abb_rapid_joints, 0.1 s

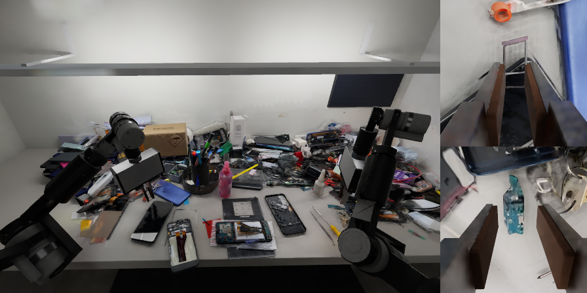R joints 161 -103 -58 -74 -47 130 72, 649 -419 51, 0 0 -100, -96 29 0, 24. L joints -145 -92 134 -85 -39 118 -98, 670 241 42, 9 -6 -99, 68 -73 11, 12. Torso joints 474. Base. Camera 127 1 557, 86 -1 -50, -1 -100 0
T_ROB_R: MoveAbsJ [160.6,-102.5,-58.2,-74.2,-47.3,130.3,71.9], vmax, fine, tool0;
T_ROB_R: g_MoveTo 24.3;
T_ROB_L: MoveAbsJ [-145.4,-92.1,133.7,-85.3,-39.4,118.4,-98.3], vmax, fine, tool0;
T_ROB_L: g_MoveTo 12.0;
Set_torso [474.1];
Set_base [0.0,0.0,0.0];

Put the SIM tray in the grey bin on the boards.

T_ROB_R: g_MoveTo 23.6;
T_ROB_L: MoveAbsJ [-144.5,-93.8,131.1,-85.6,-35.7,116.8,-89.7], vmax, fine, tool0;
T_ROB_L: g_MoveTo 0.0;
